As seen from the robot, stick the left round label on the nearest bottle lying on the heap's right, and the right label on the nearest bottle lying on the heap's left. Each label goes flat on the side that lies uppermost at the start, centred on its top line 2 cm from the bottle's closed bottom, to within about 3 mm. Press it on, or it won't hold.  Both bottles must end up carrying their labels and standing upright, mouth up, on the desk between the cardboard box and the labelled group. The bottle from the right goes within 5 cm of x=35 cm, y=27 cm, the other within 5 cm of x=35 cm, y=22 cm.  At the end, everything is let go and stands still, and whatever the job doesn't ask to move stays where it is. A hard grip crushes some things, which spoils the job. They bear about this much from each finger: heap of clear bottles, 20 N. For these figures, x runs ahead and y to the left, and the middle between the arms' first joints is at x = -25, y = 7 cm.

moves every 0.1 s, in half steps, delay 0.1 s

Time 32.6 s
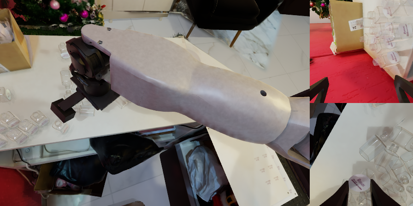C563 R488619295499600501426499567028e592562259 L422612255476538590511593464089e489600112

R473522501e474492514
R493526496e493486511
R503516497
R500506508
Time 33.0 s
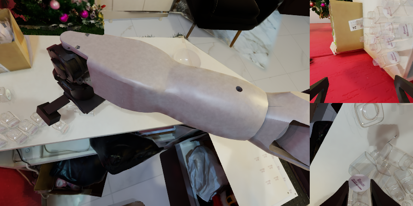C563 R483626293500600499426501568028e586562260 L422612255476538590511593464089e489600112

R500502508
R501504504
Re500488508
Re500488508
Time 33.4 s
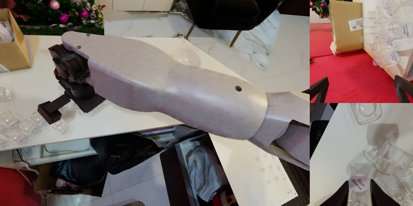C563 R483626294499600500427499568028e586562261 L422612255476538590511593464089e489600112

R501496504
R501494504
R501494504
R501494504
R501494504
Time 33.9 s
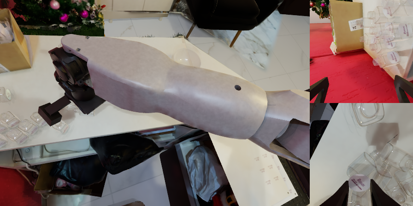C563 R483627294500600500427500568028e586561261 L422612255476538590511593464089e489600112

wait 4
R499506498
R499512498
R500516494
R500518494
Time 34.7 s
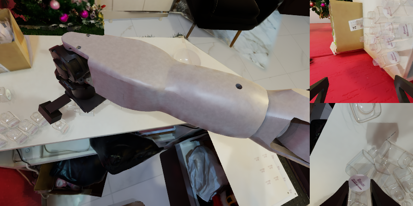C563 R483626295500600501427499568028e586561261 L422612255476538590511593464089e489600112

R498520493
R500522494e495498503
R500516494e497494505
R500514494
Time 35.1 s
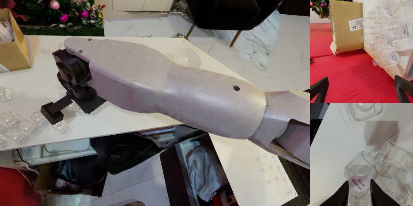C563 R484630294500600501427499569028e586561261 L422612255476538590511593464089e489600112

R498510501
R497508503
R497508497
R496510493
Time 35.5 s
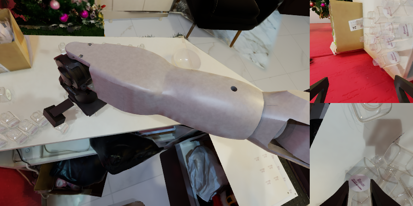C563 R484632295500600501427499569028e586561261 L422612255476538590511593464089e489600112

R494512492
R496512491
R497514489
R497514489
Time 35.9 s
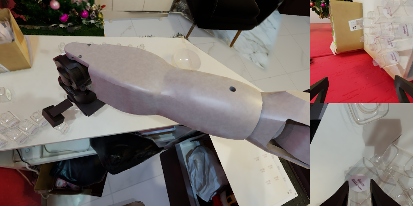C563 R483632295499600501428499569028e586561261 L422612255476538590511593464089e489600112

R497516487
R498518485
R497518487
R500500500
R500500500500500500500
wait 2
R503498488500496500500
R507492481500492500500
R510488476500470500500
R516488479498452499500
R520486487500444500500
R523486490502442499500
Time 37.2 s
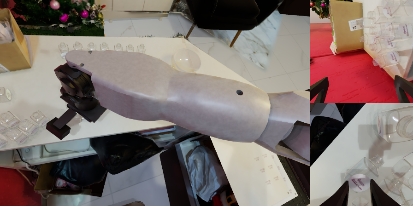C563 R485631289499600500413499550028e589559261 L422612255476538590511593464089e489600112

R527490491502440499500
R529494491500440500500
R529496493500442500500
R529498493500442500500
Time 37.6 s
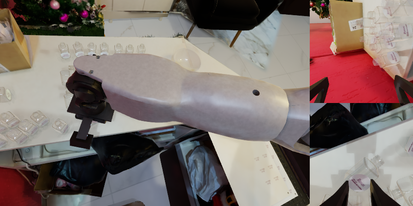C563 R490630287500600500400500510028e594555262 L422612255476538590511593464089e489600112

R525504492500442500500
R523508492500444500500e521502489
R519510492502458501500e516514486
R514514487500472500500
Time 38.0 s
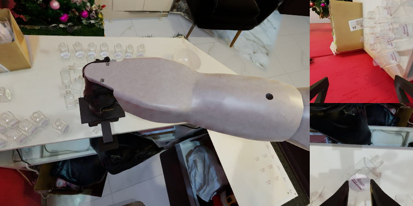C563 R495630286500600501404500471028e598552262 L422612255476538590511593464089e489600112

R508514486498486499500
R503508490
R499502496
R501502496
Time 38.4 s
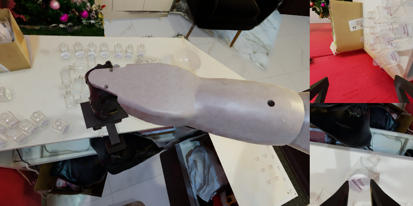C563 R496632285500600500407500462028e599553261 L422612255476538590511593464089e489600112

hold
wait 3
R500502500500500500528
R500500500500500500528
R499498496508508500519
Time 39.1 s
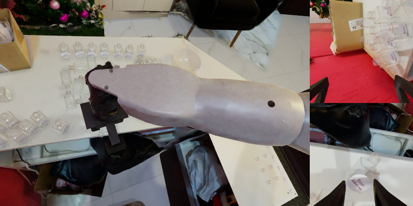C563 R496632284500600500407500462045e600553261 L422612255476538590511593464089e489600112

R497494495518518501500
R497496487532532502500e513532474
R498498485541538502500e508544469
R500512477542542505500
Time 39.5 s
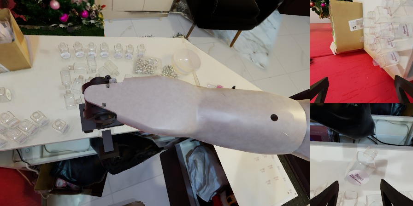C563 R495630285500598519403504478055e600556259 L422612255476538590511593464089e489600112

R500522477542542505500
R500522485543542503500
R494518490543540503500
R491516496532528504500
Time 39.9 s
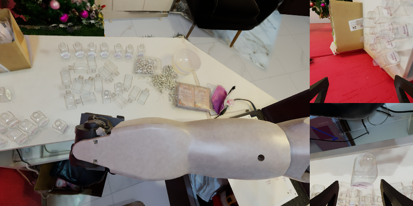C563 R497633284508587548401503510055e599564254 L422612255476538590511593464089e489600112

R492518498520518503500
R499512502508510500490e489522487
R503502505502506499490e499514487
R501504498498502499483
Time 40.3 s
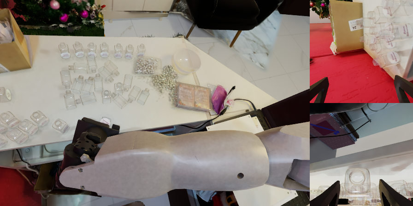C563 R496636283512581557402500521045e595569252 L422612255476538590511593464089e489600112

R501502498500500500490
R501500502500500500485
R501498502500500500491
R500500500500500500495
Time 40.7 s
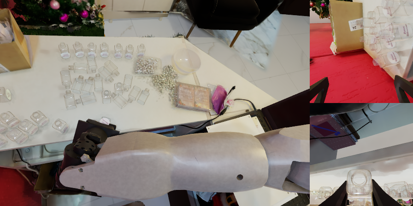C563 R496636283512581557402500521029e595570251 L422612255476538590511593464089e489600112

hold
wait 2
R496478501495504505500
R493456502489508510500
R486426507475518524507
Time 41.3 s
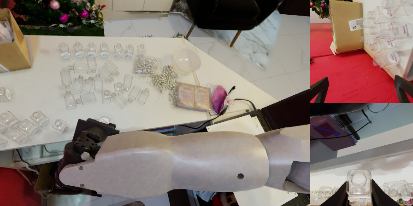C563 R495633283511584554403498524028e596570251 L422612255476538590511593464089e489600112

R479410511464524534500
R461412523459528539500
R446430523457528538500e487486517
R424462528457528538500e463502515
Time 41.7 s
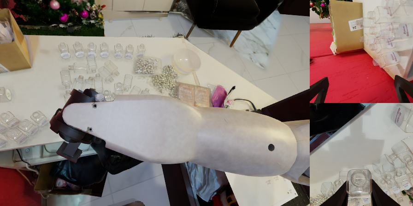C563 R488615287495596527412483545028e596568253 L422612255476538590511593464089e489600112

R409480532457528538500
R400494536457528538500
R399506529455528538500
R400512525452528539500
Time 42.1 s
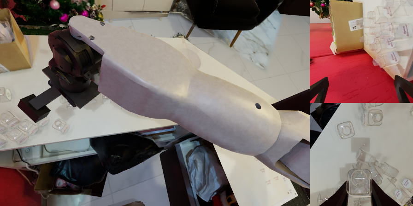C563 R473611294474596504427478564028e587571253 L422612255476538590511593464089e489600112

R399514521452526539500
R399516523452526539500
R398514527452528539500
R406534519452528539500
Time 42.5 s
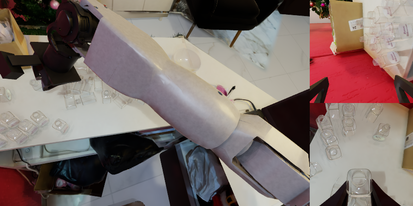C563 R454612301447583482447484583028e572579249 L422612255476538590511593464089e489600112

R413556510455526538500
R446576494466518526500
R472580482475512516500
R487556480487504509500
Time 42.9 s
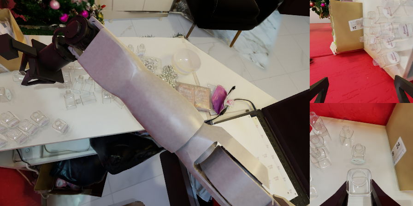C563 R440622304426562473463497593028e558586242 L422612255476538590511593464089e489600112

R496540491
R498522499
R496512499
R498508499
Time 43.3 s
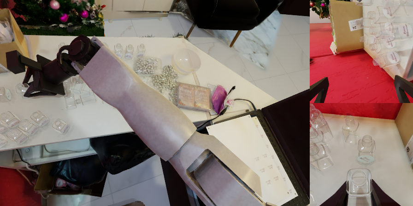C563 R440630301424559471464500593028e556589239 L422612255476538590511593464089e489600112

hold
hold
R496498499
R496498499
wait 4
R500504500
R500508500
R500512500
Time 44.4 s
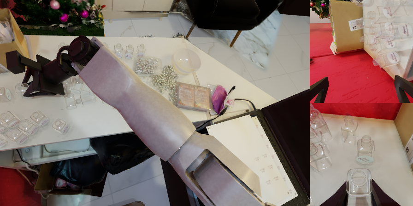C563 R440630302424559472464499593028e556589239 L422612255476538590511593464089e489600112

R500512500
R500514500
R500514500
R502514501
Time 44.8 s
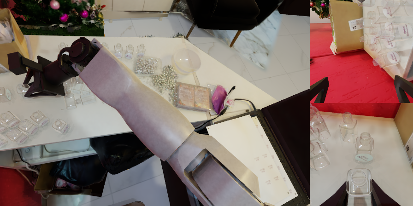C563 R439632302424558472465499594028e555589239 L422612255476538590511593464089e489600112

R502514499
R501514498
R501516498
R501516496
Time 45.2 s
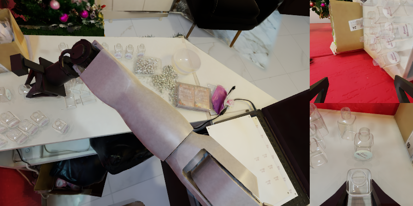C563 R439634302424558472465499594028e554589239 L422612255476538590511593464089e489600112

R501518496
R503518497
R500500500500500500500
R500500500
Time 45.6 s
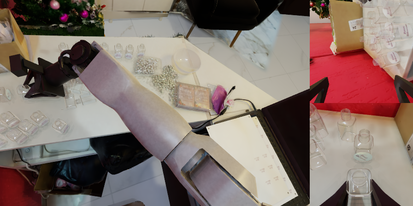C563 R439634302423557472464498593028e554589238 L422612255476538590511593464089e489600112

hold
hold
R502502501500500500515
R502502501500500500515
R515484504500500500510
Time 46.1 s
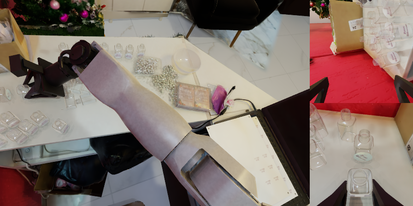C563 R439634302423557472464498593041e555589239 L422612255476538590511593464089e489600112

R530466510
R551440518
R569426529
R564428525
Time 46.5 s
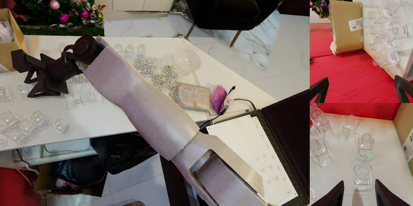C563 R444627303423558471464498593041e558589239 L422612255476538590511593464089e489600112

R549442517
R525468507
R506486500
R499496498
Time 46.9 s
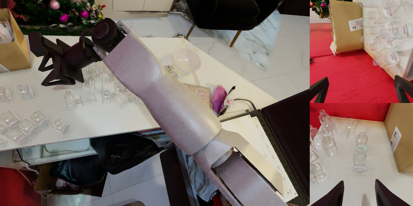C563 R453618307423558473465497594041e567587241 L422612255476538590511593464089e489600112

hold
hold
hold
hold
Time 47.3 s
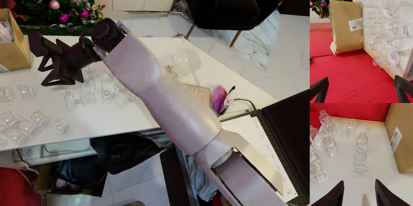C563 R452617307423558473465498594041e567587241 L422612255476538590511593464089e489600112

hold
hold
hold
hold
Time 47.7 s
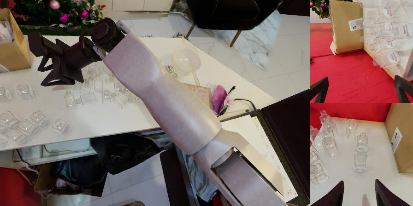C563 R452617307423558473465498594041e567587241 L422612255476538590511593464089e489600112

hold
hold
hold
hold
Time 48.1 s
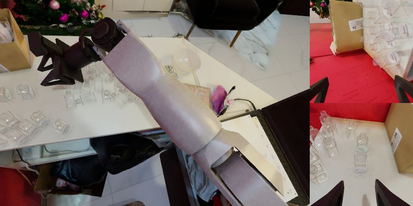C563 R452617307423558473465498594041e567587241 L422612255476538590511593464089e489600112

done
